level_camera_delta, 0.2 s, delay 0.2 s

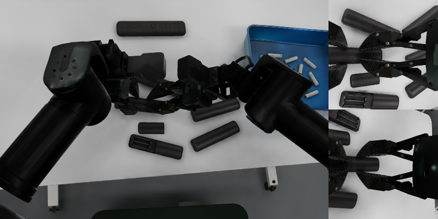R 87 835 304, -70 72 2, 2 -1 100, 15. L 46 839 303, 38 92 -2, -3 -1 -100, 30. Camera 872, 14 94 32, 99 -14 0

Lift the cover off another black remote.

R511517498499502496499 L503496501501501499493
